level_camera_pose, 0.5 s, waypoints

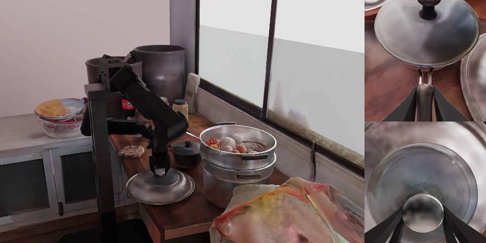R -112 836 1533, -1 97 26, 99 -2 12, 50. L -96 819 1802, 73 68 -10, -14 0 -99, 24. Camera 923, 0 34 94, 100 0 0
R472709633499597526599498512050 L476705701573568490486500401024

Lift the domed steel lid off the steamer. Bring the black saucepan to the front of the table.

R471712633498597526599499512008 L476705700574566489486500401000
